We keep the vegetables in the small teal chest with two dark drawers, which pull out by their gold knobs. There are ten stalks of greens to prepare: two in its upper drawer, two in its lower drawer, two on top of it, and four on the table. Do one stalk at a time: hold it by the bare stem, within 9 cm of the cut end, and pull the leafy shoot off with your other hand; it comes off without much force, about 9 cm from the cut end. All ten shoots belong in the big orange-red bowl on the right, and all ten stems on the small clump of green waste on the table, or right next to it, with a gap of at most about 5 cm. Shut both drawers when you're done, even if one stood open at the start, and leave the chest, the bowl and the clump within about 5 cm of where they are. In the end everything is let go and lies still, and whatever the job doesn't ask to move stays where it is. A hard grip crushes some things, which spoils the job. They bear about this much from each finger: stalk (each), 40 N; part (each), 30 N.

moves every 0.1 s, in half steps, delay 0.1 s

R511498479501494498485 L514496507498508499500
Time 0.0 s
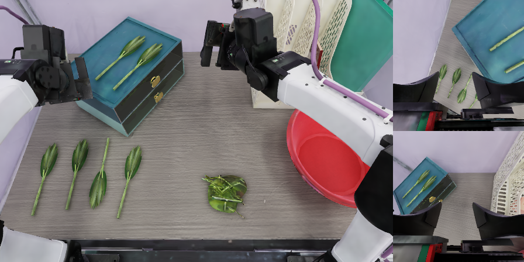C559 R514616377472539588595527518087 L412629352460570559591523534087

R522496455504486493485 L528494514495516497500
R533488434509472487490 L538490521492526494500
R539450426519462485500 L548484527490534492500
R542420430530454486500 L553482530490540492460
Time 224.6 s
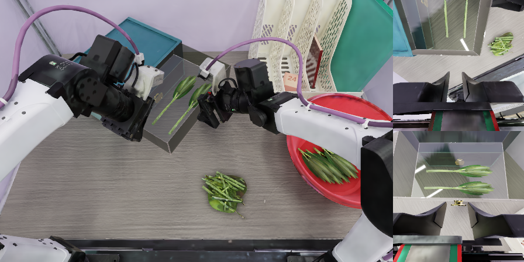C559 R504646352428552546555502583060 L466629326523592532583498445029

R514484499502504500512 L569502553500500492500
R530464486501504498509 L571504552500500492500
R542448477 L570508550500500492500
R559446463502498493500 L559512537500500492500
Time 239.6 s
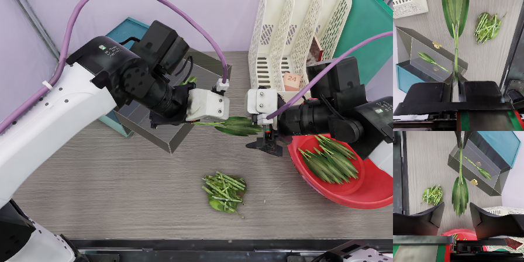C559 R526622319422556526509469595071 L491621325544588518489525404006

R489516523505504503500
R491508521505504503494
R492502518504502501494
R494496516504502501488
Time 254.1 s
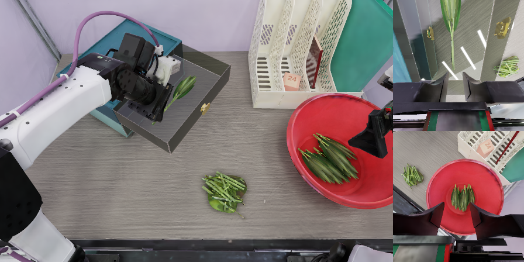C559 R592625319453568556578502562071 L472643346528588539582499443034

L497500503
L498506499
L498506499
L500506498
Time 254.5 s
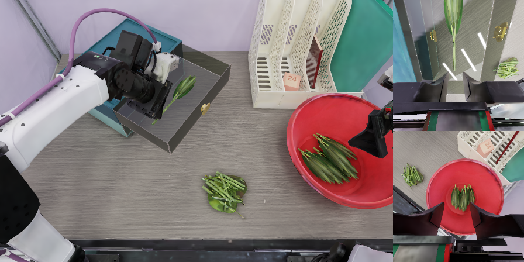C559 R592625319454568556578502562071 L471641347528587541583500444034

L500506498
L500506498
L500504498
L500504498
L500504498
L500504498
L499516502
L500530508
L499538513
L502544516
L506544517
L508544516
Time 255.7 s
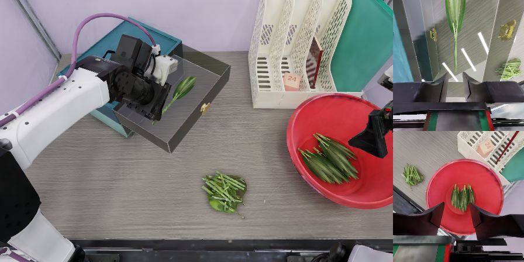C559 R592625319454568557578502562071 L471646348527587541583500445034

L508534515
L509528512
L507526513
L507528511
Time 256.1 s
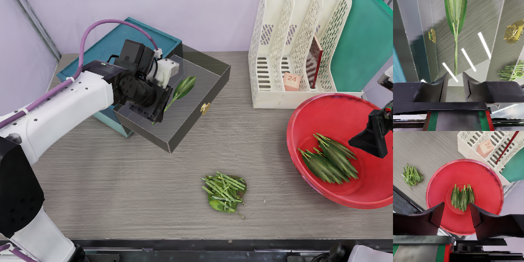C559 R592625319454568557578502562071 L471648349527587541583500444034

L506532509
L506534507
L506528507
L506522507
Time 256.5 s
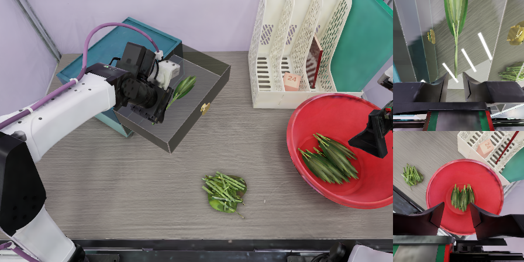C559 R592625319454568557578502562071 L471651350527587541583500444034

L506518507
L505516505
L505516503
L504516501
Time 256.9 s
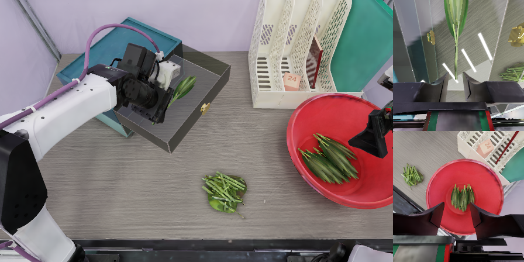C559 R592625319454568557578502562071 L472652351527587541583500444034

L504510499
L502504500
L502504500
L501504498
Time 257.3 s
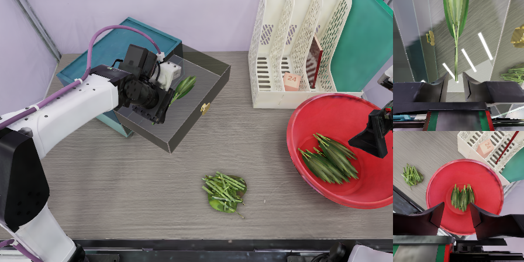C559 R592625319454568557578502562071 L472653351528587541583500444034

L501504498
L501504498
L501504498
L501504498
L501504498
L501504498
L501504498
L500504498498500500492
L500504498498500500492
L500504498498500500484
L499504496499500502484
L497504497497498503485
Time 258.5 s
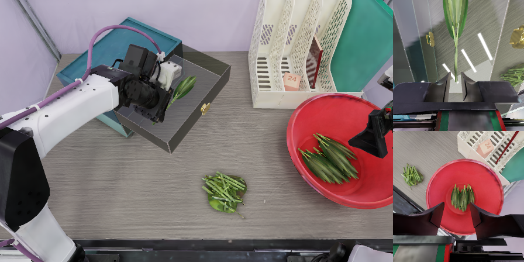C559 R592625319454568557578502562071 L472653351528587541583500444020

L495504495497498503491
L493504496
L495502495
L495502495
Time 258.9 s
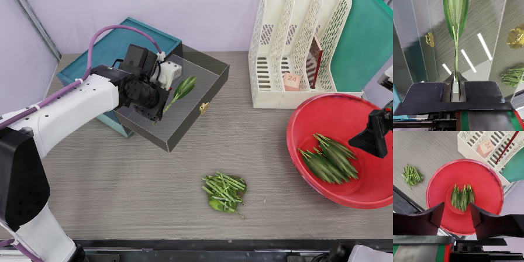C559 R592625319454568557578502562071 L473653351529586541582499443006

L495502495
L495502495
R477492498506490500500 L497490495502500500506
R451482494510480499500 L497478497508502498500
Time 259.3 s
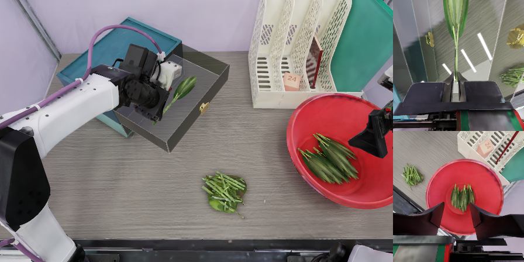C559 R592625319454568556578502562071 L473653351529587541582499443006

R424472492516470498500 L497462497517514496500
R408464488520464499500 L499444496528522495500
R420466485518468499500 L499440496530526495500
R419470483517468502500 L502422501533530494500
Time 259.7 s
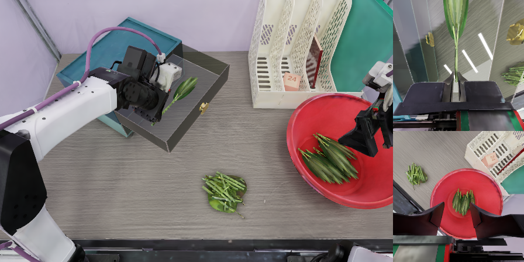C559 R581621319447566554567493574071 L471652349529586542579502439006

R415476482516466504500 L511402512541536492500
R423480482512470505500 L515396519543534489500
R419474481514468505500 L520382515545538489500
R418472484516466504500 L524374515547540490500
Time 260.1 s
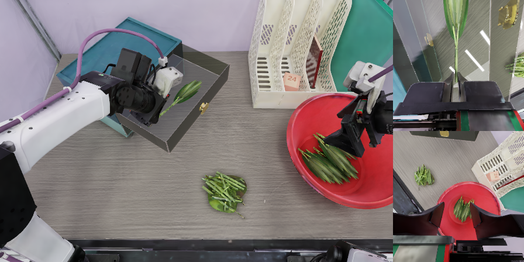C559 R572618318441564550557489582071 L471649347533584543571507430006

R424476486514470505500 L524386513541538492500
R422470487517468504500 L529382501540540494500
R421464489519468503500 L535380491538544497500
R430464491519472503500 L535382491536540495500
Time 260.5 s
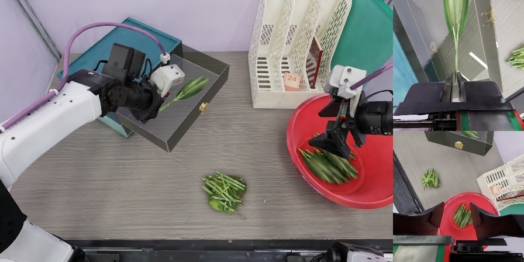C559 R560615317434562542542484589071 L471643347538581544560515421006

R424462492519470503500 L547378482540544494500
R424460494521470503500 L551378473540548494500
R433464496519474503500 L551390473537544493500
R432468499517474502500 L559392463536550495500
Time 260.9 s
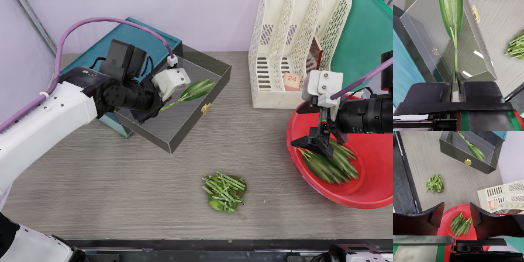C559 R548612315427559534525477594071 L474636343541580543545523414006

R433474503517476502500 L565396455536554495500
R432482507515480502500 L565402447531556500500
R437494512511488501500 L559406448525552500500
R461500516506498500500 L548412461522542497500
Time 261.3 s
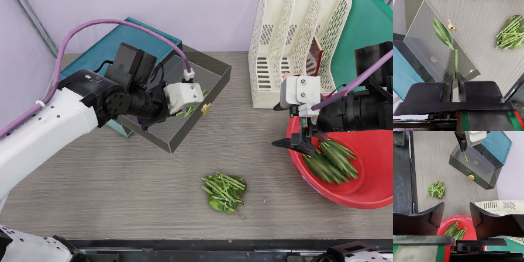C559 R535608314421555526509469595071 L482631334547581535519530406006

R472510519 L539420467517536496500
R480518519500506500500 L534432471514532497500
R482522519500506500500 L534434473511530495500
R487528514498506499500 L536440479511526493500
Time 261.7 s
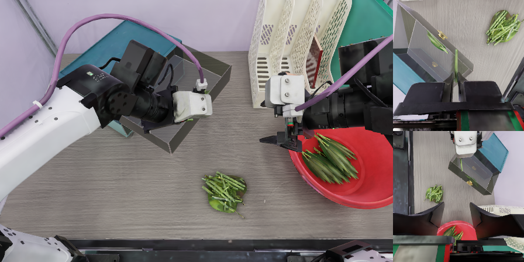C559 R530607316420554527508465593071 L485627329547583530504532405006

R491532513496506499500 L532450482509524494500
R492532510494506500500 L531456482507522494500
R492534510494506500500 L531456482506520492500
R492534510493506498500 L533452483508520490500
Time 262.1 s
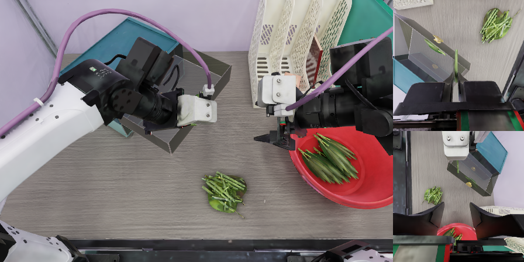C559 R529608317420554527509465593071 L486626327546585525497530405006

R494534508495506497500 L532452486508518490500
R498528507496506499500 L529452491509516487500
R501526504496506499500 L526454496509512485500
R503522503496504499500 L524454498511510485500
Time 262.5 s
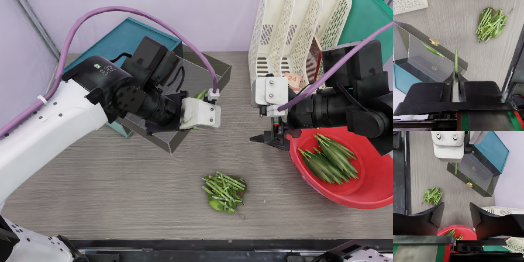C559 R527610318421554528509466594071 L487626325545587521491528404006

R504520501496504499500 L525454502510508483500
R504520501496504499500 L525454502512508483500
R504520501496504499500 L526454504512508483500
R504518501 L524456504513508484500
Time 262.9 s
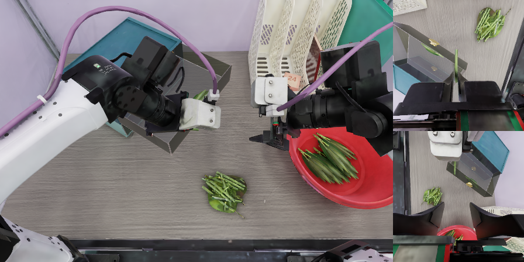C559 R527612318421555527509467594071 L488625324546586520490528404006

R502510501 L520460505511506485500
L512468505510502489500
L505478503506500492500
L500486502
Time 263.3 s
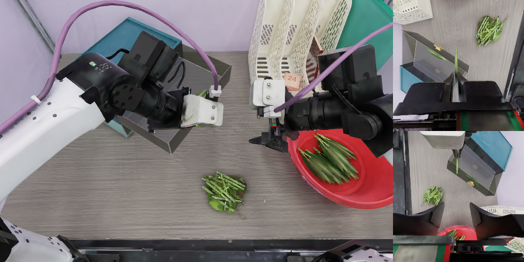C559 R527613318421555528510468594071 L491622325551583522489531406006

L500496500
hold
L498504500
L498504500
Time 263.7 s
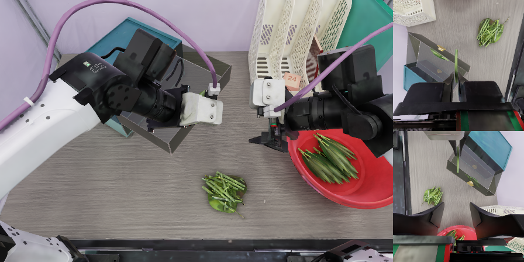C559 R527613318421555528511468594071 L491620325552582523489533406006

L498504500
L498504500
L498504500
L498504500
L498504500
L498504500
R517492502501496510500 L510524483497504503500
R533486506503492522500 L523544467493510504500
R536482505503488528500 L535564450487516505500
R529478501505484530500 L537578441482520509500
R513474493507478529500 L539580441477522508500
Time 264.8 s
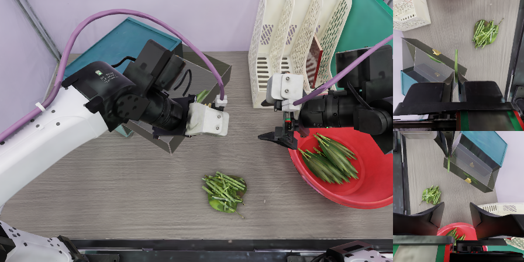C559 R534612321418548530516469594071 L495625319552584517482530406006

R501480487506478523500 L530566457481518505500
R501484489503480522500 L530576457479520507500
R503488489501482520500 L531580451477522508500
R508492492499484521500 L536584446478524510500
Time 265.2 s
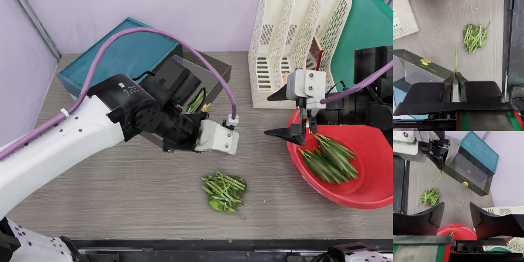C559 R536609321413540528514465593071 L499631314552585508475524406006

R506498490496486516500 L540590438476528510500
R497500488495488512500 L538594437474528511500
R493502487494488510500 L528578448477524508500
R493500489494490508500 L523578451479522507500
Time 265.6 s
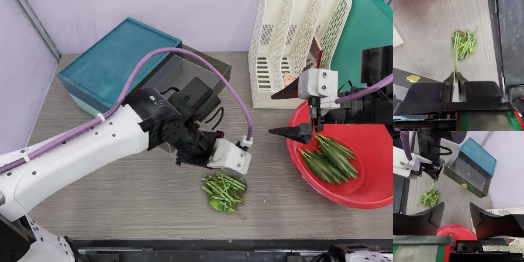C559 R537608321410536525512465593071 L507642306548587492462512408006

R495500489494492508500 L522578449479524507500
R496502491493494506500 L522582449477524508500
R499498494495496505500 L520586450478526510500
R499496496 L512584456481518507500
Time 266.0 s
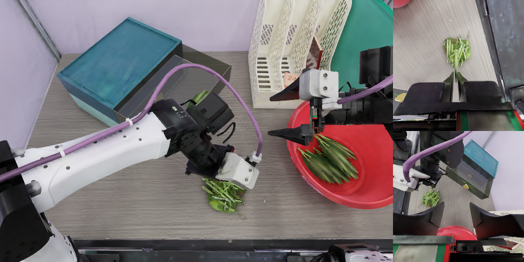C559 R537609320409534522511467594071 L511651300545587481453505412006

R500496498 L507576461487512505500
R500494500 L500556469490508502500
R499494502 L502552475490506502500
R500494502 L501552479492504502500
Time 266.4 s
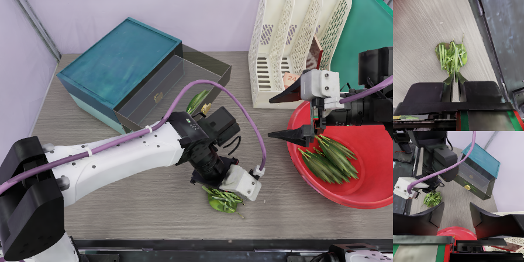C559 R537609319408533521510469595071 L513657298543587478450503414006

R501494504 L495552481491502504500
R501494504 L490556478491502506500
R500494502 L491550482491502506500
R500496502 L491548482491502506500
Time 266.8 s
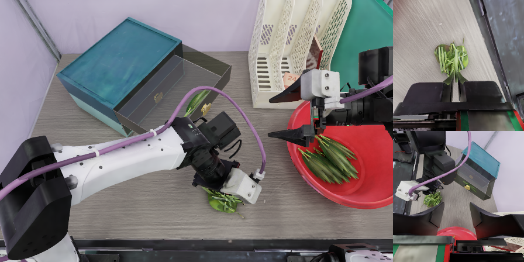C559 R537609319408533521510469594071 L514661297544587478449504414006

L489544482491502506500
L487544481489502507500
L485546481490502509500
L487546481490502509500
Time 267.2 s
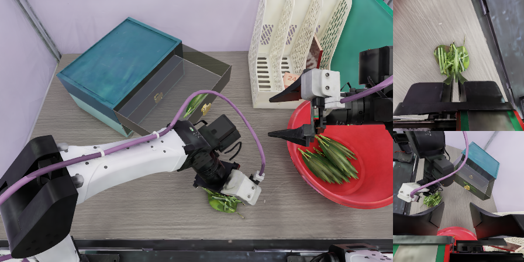C559 R537609319408533521510469594071 L514663298545587478449504414006

L484542479490502509500
L484536479489502507500
L483530480491502506514
L484528479491502506514
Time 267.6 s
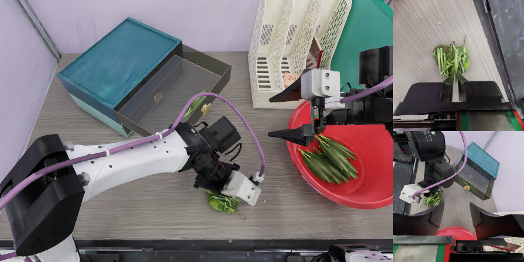C559 R537609319408533521510469594071 L514665298545587478449504414008

L484528479489502507512
L484526479489502507500
L485524481491502506500
L488518486493502506500
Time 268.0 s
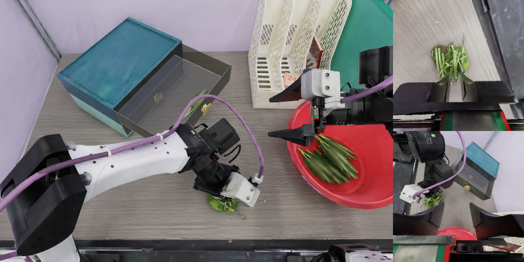C559 R537609320408533521510468594071 L513667296543587475449501414020

L494510491
L499502496
hold
hold
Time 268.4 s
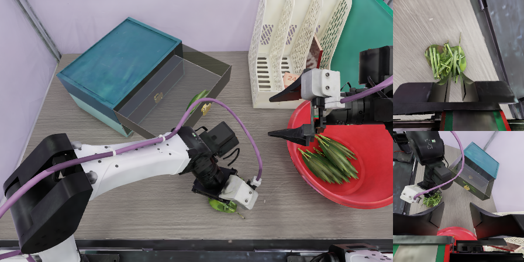C559 R537609320408533521510468594071 L513669295542587474448499414020

hold
hold
hold
hold
hold
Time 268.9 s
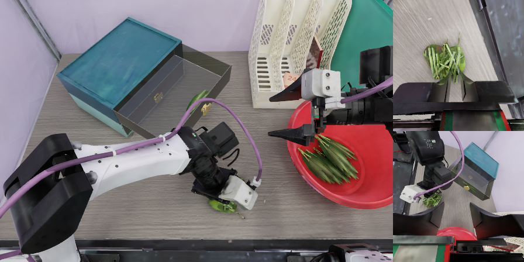C559 R537608320408533521510468594071 L512669295541587473448498414020

hold
L502496501
L503498503
L503470503501494498500
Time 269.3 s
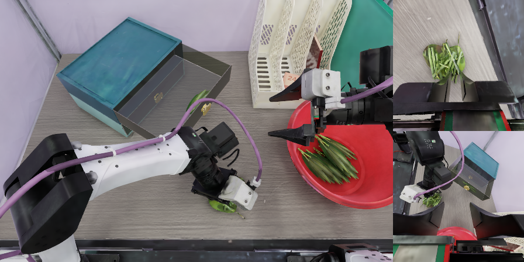C559 R537608320408533521510468594071 L512669295541587473448498414020

L503442503501490498500
L503406503499476496500
L503374505500462494500
L501352506500450492500
L498346507500442492500
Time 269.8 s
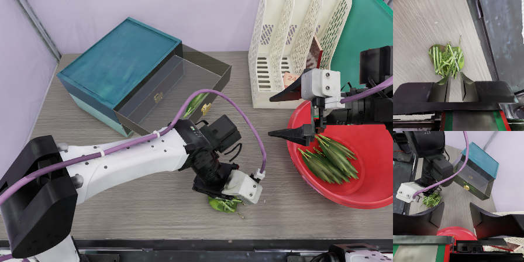C559 R537608320408533522510468594071 L513659295544586475456497410020

L490354517500440494506
L480368526497438497506
L468386551498436499505
L456396573498434499500
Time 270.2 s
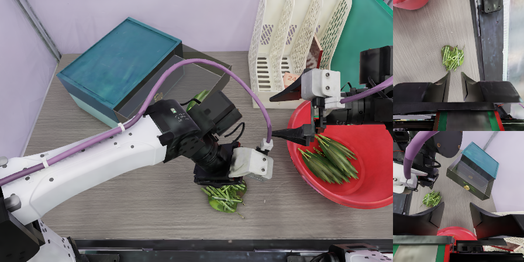C559 R537608320408533522510468594071 L515636296554583487481497402026

L447422592498436499500
L443442601499440496500
L451462584500450498500
L455474584501454498500
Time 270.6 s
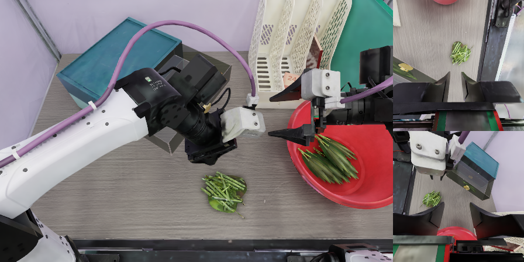C559 R537608320408533522510468594071 L509628308556583498505495400026

L460478588503454495500
L464484587503458495500
L462488596503456495500
L466490603505454495500
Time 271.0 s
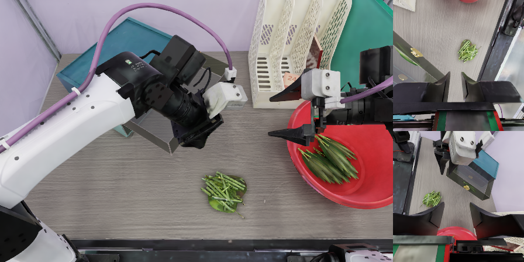C559 R537608320408533522510468594071 L503626317556582506523492403026

L471490596505458495500
L468490603507456494500
L468490609507454494500
L474490593509462494500
